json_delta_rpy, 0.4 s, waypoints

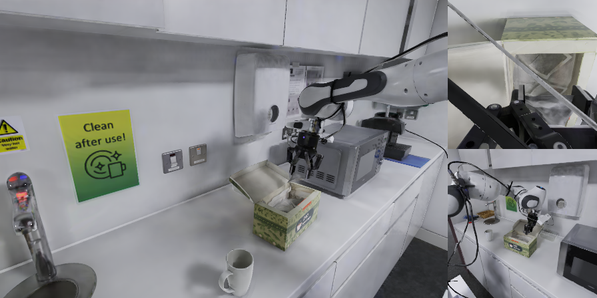R 611 -70 181, -3 26 -97, -99 -12 0, 58. Camera 148 650 552, 75 -58 -31, -61 -79 0

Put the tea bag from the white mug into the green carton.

{"arm": {"position": {"x": -1.4, "y": -0.3, "z": -23.0}, "rotation": {"roll": -0.1, "pitch": 0.0, "yaw": -0.1}, "grip": 0.55}}
